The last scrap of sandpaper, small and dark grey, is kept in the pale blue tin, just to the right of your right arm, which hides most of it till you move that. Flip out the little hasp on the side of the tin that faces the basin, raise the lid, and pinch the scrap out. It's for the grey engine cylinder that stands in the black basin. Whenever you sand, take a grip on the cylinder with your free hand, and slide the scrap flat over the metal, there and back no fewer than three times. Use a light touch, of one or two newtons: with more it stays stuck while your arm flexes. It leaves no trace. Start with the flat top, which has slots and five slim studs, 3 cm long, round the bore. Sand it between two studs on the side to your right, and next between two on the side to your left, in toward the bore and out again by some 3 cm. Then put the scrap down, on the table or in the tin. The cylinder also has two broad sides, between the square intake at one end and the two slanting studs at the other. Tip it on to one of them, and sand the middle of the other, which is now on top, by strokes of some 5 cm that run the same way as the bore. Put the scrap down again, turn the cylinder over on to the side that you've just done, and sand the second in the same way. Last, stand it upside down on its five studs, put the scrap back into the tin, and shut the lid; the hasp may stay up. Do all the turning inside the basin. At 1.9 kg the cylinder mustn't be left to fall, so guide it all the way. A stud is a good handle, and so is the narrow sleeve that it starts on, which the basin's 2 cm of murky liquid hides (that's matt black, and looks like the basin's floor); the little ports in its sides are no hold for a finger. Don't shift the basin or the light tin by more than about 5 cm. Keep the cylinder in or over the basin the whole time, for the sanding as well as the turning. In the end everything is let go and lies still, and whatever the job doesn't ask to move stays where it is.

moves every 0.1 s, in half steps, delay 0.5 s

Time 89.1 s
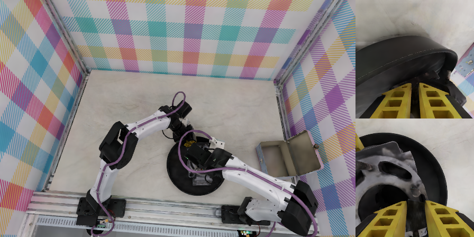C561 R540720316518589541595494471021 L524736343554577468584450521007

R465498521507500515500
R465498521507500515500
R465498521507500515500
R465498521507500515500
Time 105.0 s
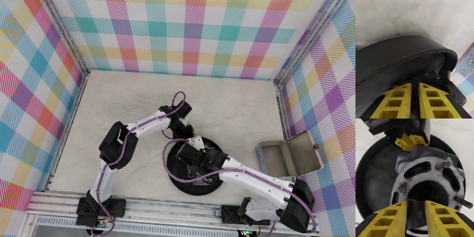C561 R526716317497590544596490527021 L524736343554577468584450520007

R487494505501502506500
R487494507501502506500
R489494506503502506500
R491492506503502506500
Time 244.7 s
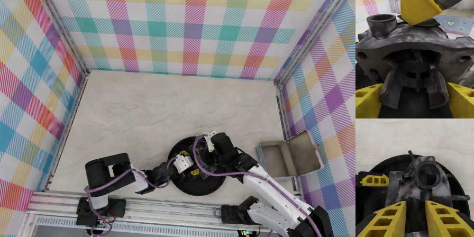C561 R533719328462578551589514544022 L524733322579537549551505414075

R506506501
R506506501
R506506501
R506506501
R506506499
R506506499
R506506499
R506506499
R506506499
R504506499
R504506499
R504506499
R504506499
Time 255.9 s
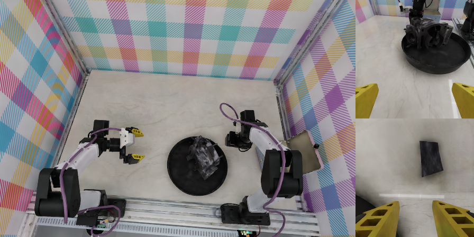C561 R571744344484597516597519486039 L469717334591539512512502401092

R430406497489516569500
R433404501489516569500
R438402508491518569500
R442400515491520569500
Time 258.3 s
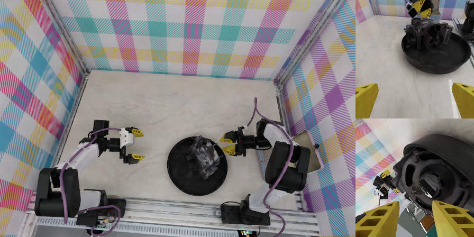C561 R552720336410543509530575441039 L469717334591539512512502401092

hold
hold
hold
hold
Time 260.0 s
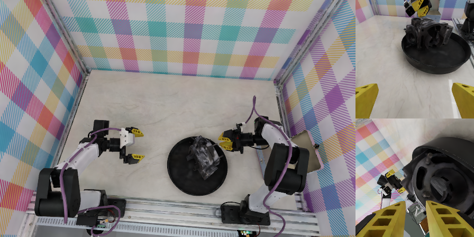C561 R549718339410541512528579445023 L469717334591539512512502401092

R477528488
R477526488
R486520491
R492514491
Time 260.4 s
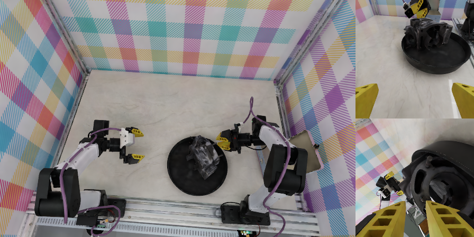C561 R548720340410542514528579446023 L469717334591539512512502401092

R496514489
R495514487
R495514485
R495512485
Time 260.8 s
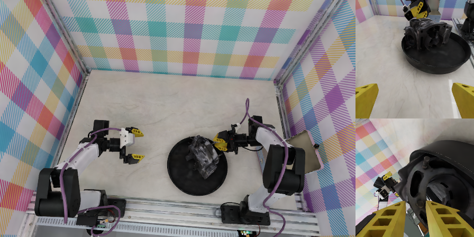C561 R545722340410542513529579446023 L469717334591539512512502401092

R495510487
R497504494
R498502498
hold
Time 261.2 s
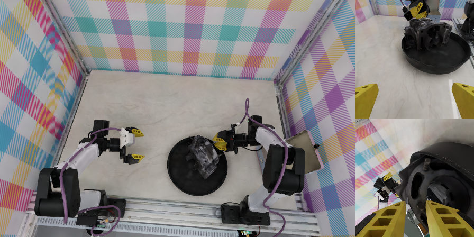C561 R545723340410542513529579446023 L469717334591539512512502401092

hold
R496502501498500500494
R494502501496498501494
R491504506494496499500
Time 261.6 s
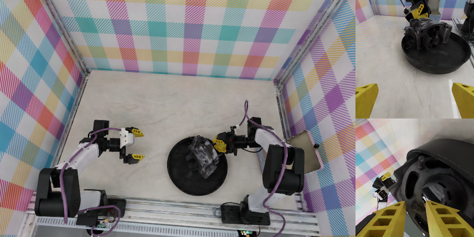C561 R544724339410542512529578445023 L469717334591539512512502401092

R490504510490492500500
R494504511490494500500
R498506511492496500500
R502508502494498499500
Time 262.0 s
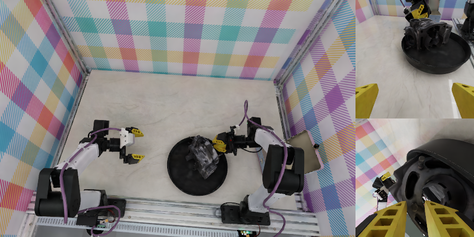C561 R544724339410542512529578445019 L469717334591539512512502401092

R502508502494498499500
R502508502494498499500
R502508502494498499500
R503508504
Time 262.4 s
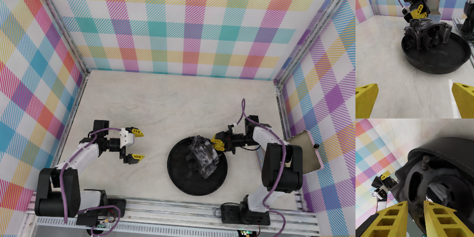C561 R542723339410542509530578445018 L469717334591539512512502401092

R503506504
R502504502
hold
hold
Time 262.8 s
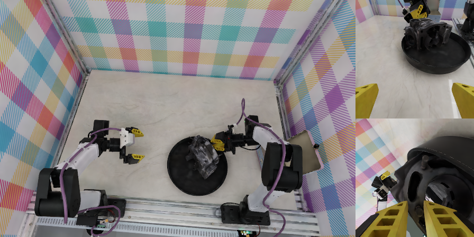C561 R542724339409542508530577444018 L469717334591539512512502401092

hold
hold
R500504502500498498483
R496504503497494496483
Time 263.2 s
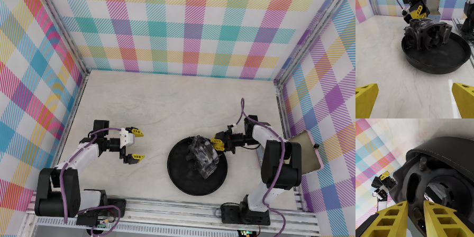C561 R542724340409542507531576443018 L469717334591539512512502401092

R497502505500494498494
R496502503500496498494
R501504514501502494494
R505506527500508492494
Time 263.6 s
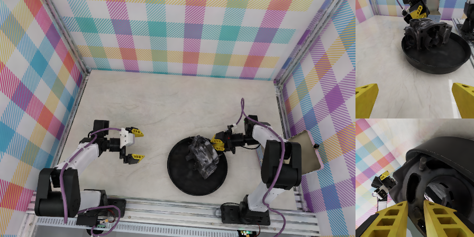C561 R543724339409542507531576443012 L469717334591539512512502401092

R496498519508508480494
R489490508516510468494
R483480497524510457494
R480474490533510451494
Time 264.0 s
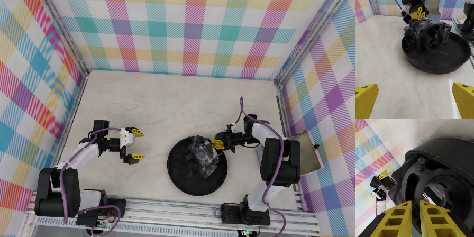C561 R542725340409542505532576443007 L469717334591539512512502401092

R480474490537510450494
R482476493537512450494
R487478494536516452494
R489480496538518452494
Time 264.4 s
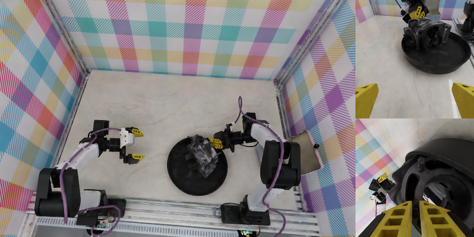C561 R541724340412547506536574442007 L469717334591539512512502401092

R489482498538520452494
R492482502540522454494
R493482503540524455494
R494480503543526457494
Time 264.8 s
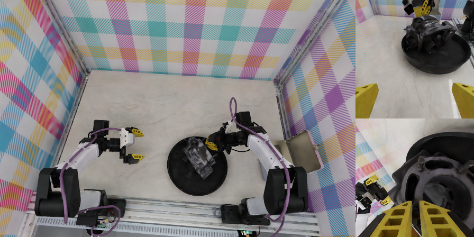C561 R535719336424564513552572454007 L469717334591539512512502401092

R495482505543526459494
R495482505541528459494
R497482505541528461494
R496480503541530461494
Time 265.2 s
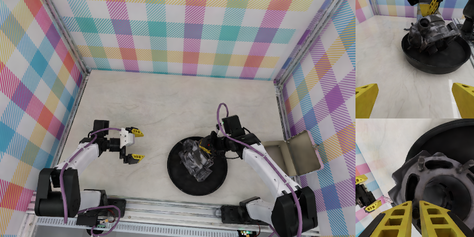C561 R528716331439576523567565464007 L469717334591539512512502401092

R495478505533524473494
R498476509527520482494
R496476511520516490494
R494476511517512495494
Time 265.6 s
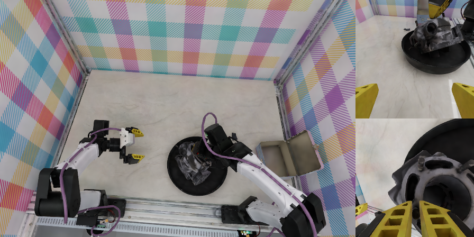C561 R522715326455582535580555474007 L469717334591539512512502401092

R492476512518510497494
R490476510514508499494
R488476511515506501494
R485474509513504502494
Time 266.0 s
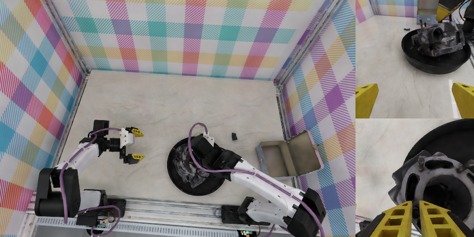C561 R517715322466583544586546479007 L469717334591539512512502401092

R487474509513504504494
R488470511511506506494
R488468512512506508494
R489468514510506510494
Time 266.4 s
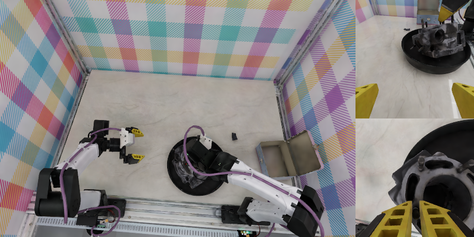C561 R516715321470583547588543481007 L469717334591539512512502401092

R491468514510506510494
R491468514510506510494
R491468514510506510494
R491468514510506510494
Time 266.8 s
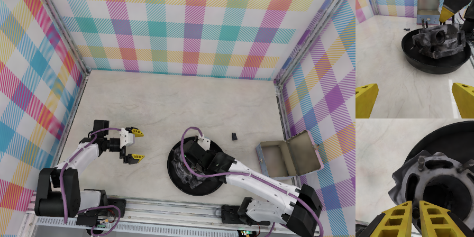C561 R515715320471583548589541482007 L469717334591539512512502401092

R491468514510506510494
R490468512510506510494
R490470512510504510494
R491470514512504510494
R491470514510502510494
R491470514510502508494
R491470514510502508494
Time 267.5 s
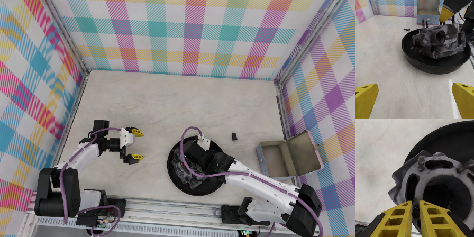C561 R515715320472583548589541481007 L469717334591539512512502401092

R491470514510502508494
R489472514510502510494
R487472515510502510494
R487472515510502510494
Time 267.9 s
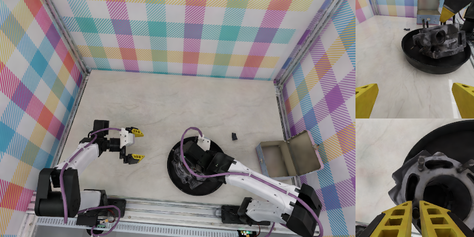C561 R515715320472583548589541481007 L469717334591539512512502401092

R489472514510502510494
R489472514510502510494
R487474515510502510494
R486474513510500510494
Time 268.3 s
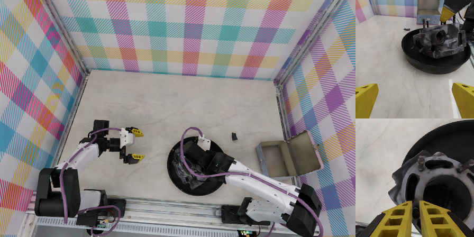C561 R515715320473584548589540480007 L469717334591539512512502401092

R486474511508500511494
R484474511508500511494
R484476511508500511494
R485476509508500511494
R487480509506500509494
R489484506505500507494
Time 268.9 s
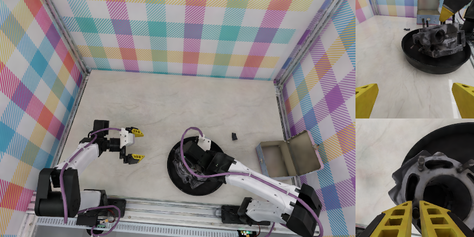C561 R516715320474583549590540480007 L469717334591539512512502401092

R491492506
R494496503
R494498503
R494498503
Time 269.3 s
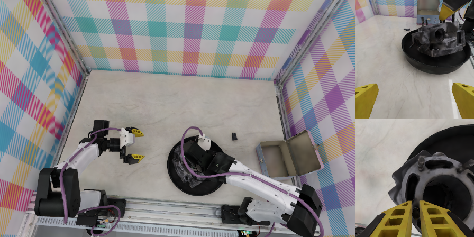C561 R515713321472582550589542481007 L469717334591539512512502401092

R494498503
R500496500500496500494
R504492497501492496494
R518494499499490496494
R533494500499490496494
R551498500497490496494
R564506502497494494494
R567518501495496493494
R565534498492496491494
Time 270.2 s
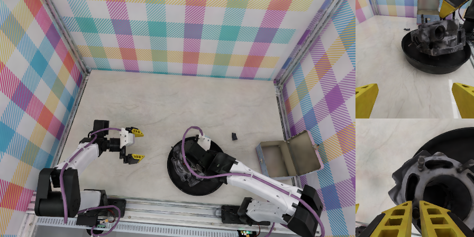C561 R514712321471581551588543482007 L469717334591539512512502401092

R543548490488494492494
R528552486487492494494
R514548489487492496494
R502544491490492500494
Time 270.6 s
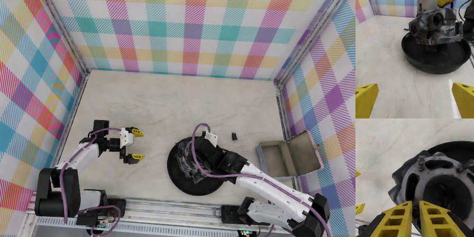C561 R521706323469578555587546484007 L469717334591539512512502401092

R497542494492492502494
R497550493492492502494
R495556493490492500494
R493554493490492500494
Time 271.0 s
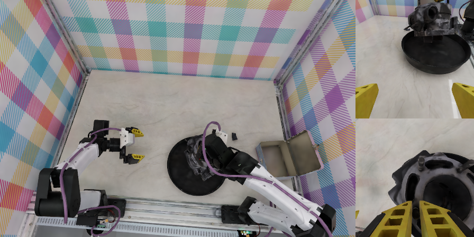C561 R529705325473578556588544481007 L469717334591539512512502401092

R493550493490492500494
R493548493490492502494
R495550493490492500494
R495550493490492500494
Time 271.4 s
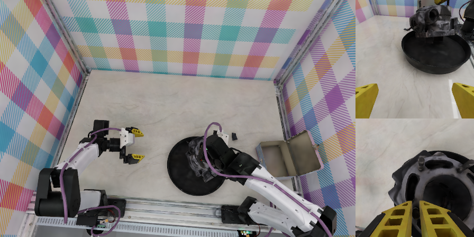C561 R531707324473579555588543481007 L469717334591539512512502401092

R494548491490492500494
R494546491490492500494
R493544493490492500494
R493540493490492500494
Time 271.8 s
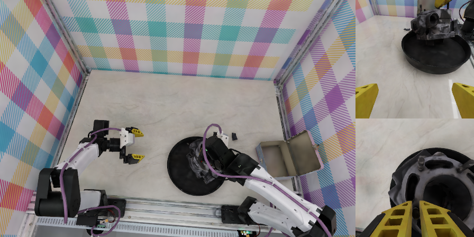C561 R531710323474580554589542480007 L469717334591539512512502401092

R493540493492492500494
R493540493492492500494
R493540493490492500494
R493536493492494502494
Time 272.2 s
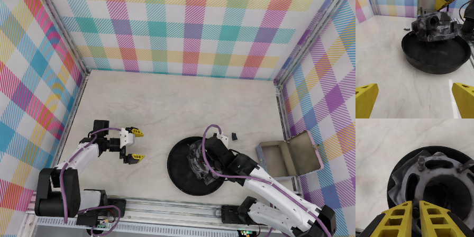C561 R532711323475581553589541480007 L469717334591539512512502401092

R493524497494496501494
R490512502
R490510502
R492510502
R494510503
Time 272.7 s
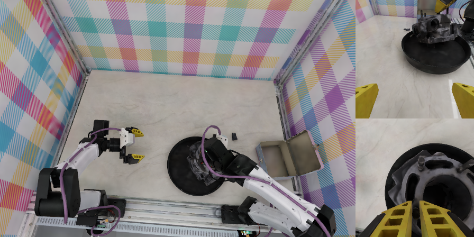C561 R532714322474582551589540480007 L469717334591539512512502401092

R494510503
R496510501
R496508501
R498508500
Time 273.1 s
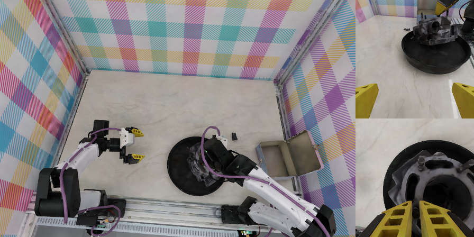C561 R531715322473582550590541482007 L469717334591539512512502401092

R498508498
R500508498
R502508498
R501508496
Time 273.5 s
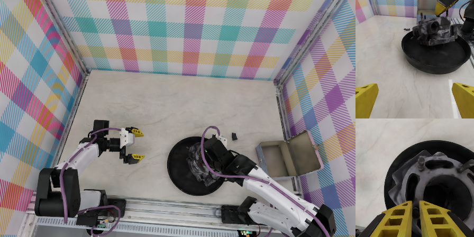C561 R531715322473582551589541482007 L469717334591539512512502401092

R501508496
R503508495
R522508506500510492494
R540506517507522484494
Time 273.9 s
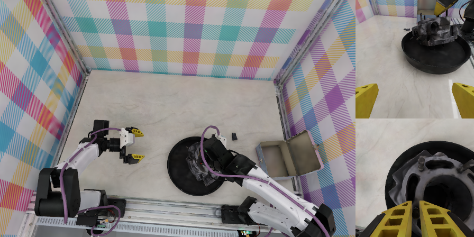C561 R530715322472581551589542482007 L469717334591539512512502401092

R524506506513518475494
R507506495520514466494
R495506485524508457494
R492506481524508455494
R495506483522512457494
R497506482523512459494
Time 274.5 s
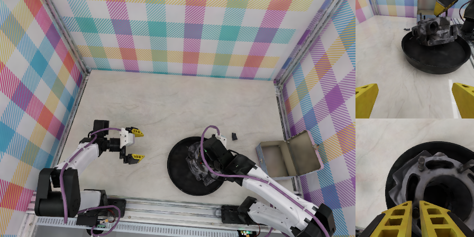C561 R531715323473581552589542480007 L469717334591539512512502401092

R502508479523514459494
R506508478521514459494
R517506484516514466494
R520504486511512473494
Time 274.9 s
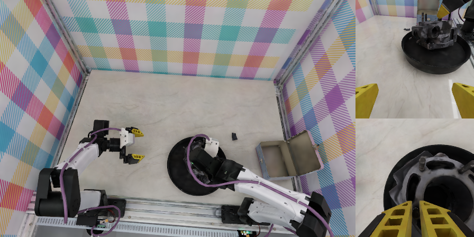C561 R524716320483577561594531488007 L469717334591539512512502401092

R522504488508510478494
R520506486506508478494
R518506486504506479494
R518508486504506479494
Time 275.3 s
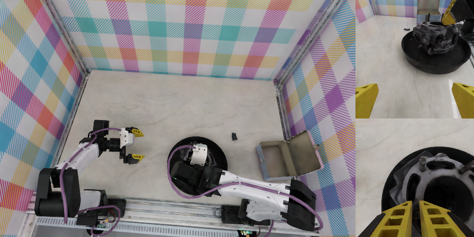C561 R518718317493572569598517492007 L469717334591539512512502401092

R515508485502506481494
R515508483502506481494
R515508485501506484494
R520508486501508485494
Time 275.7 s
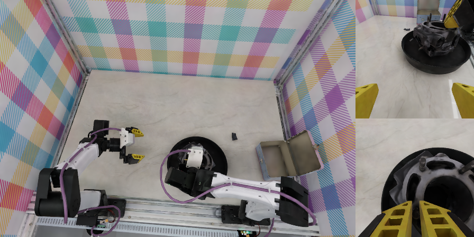C561 R516718316496570572599512493007 L469717334591539512512502401092

R522506488500508488494
R524506487500508488494
R524506489500508488494
R524506489500508488494
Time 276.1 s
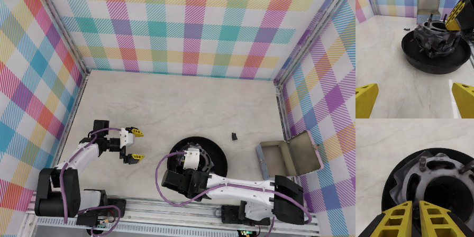C561 R514719316498569573600508495007 L469717334591539512512502401092

R524506489500508488494
R526504489498508490494
R527504491498508490494
R527506491496506491494
R525506493496502489494
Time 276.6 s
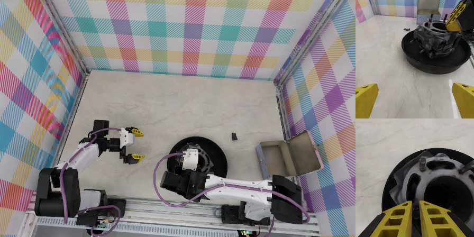C561 R513719315499568573600507495007 L469717334591539512512502401092

R525508493495500487494
R523508493495498487494
R523508493495498485494
R521508494495498485494
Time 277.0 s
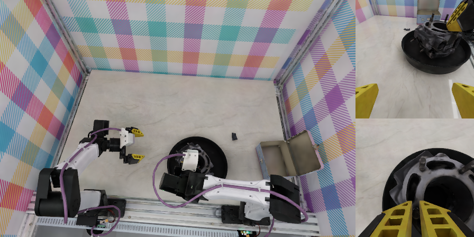C561 R513719315500567574599508492007 L469717334591539512512502401092

R519508494495498487494
R517508495497496486494
R518508497497496486494
R516506497498498488494
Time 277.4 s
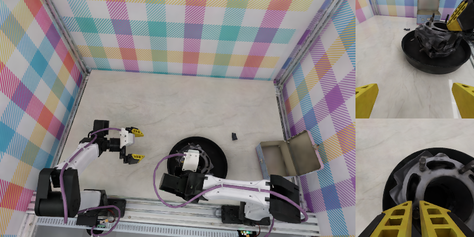C561 R514719315501567574599509491007 L469717334591539512512502401092

R516506499498498488494
R514506499498498490494
R513506502500498490494
R511504502501498494494
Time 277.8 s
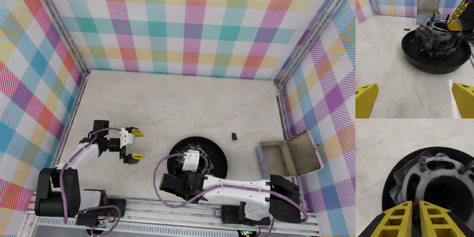C561 R514719314501568574599509490007 L469717334591539512512502401092

R509502502
R509502502
R507502503
R507502503
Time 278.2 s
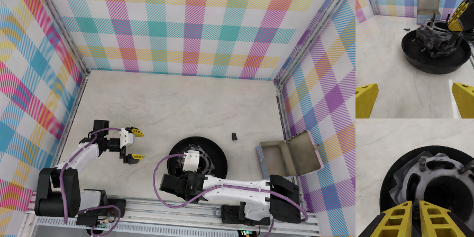C561 R515719314502569573599506491007 L469717334591539512512502401092

R507502503
R507502503
R507502503
R506502501
R504502501
R502502502
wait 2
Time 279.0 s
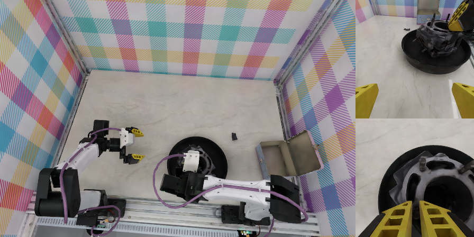C561 R515719313502569572600505492007 L469717334591539512512502401092

R502502502502502498514
R502502502502502498514
R500500502500502498511
R490496500
R490498500
R490498500
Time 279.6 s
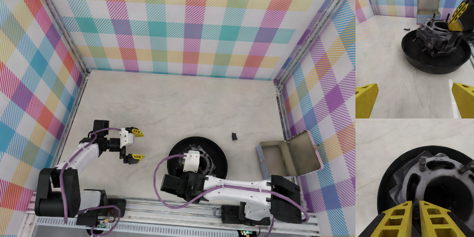C561 R516719314502569573600505492008 L469717334591539512512502401092

R489492498
R489486494
R489472486
R490458478499500506500
R490444467499500506500
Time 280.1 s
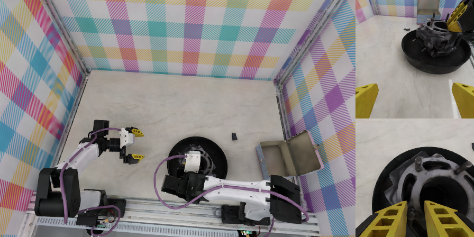C561 R517720314505568573600502492019 L469717334591539512512502401092

R490434459499498506500
R496456460493490495500
R507484462485482485500
R520496478471478477500
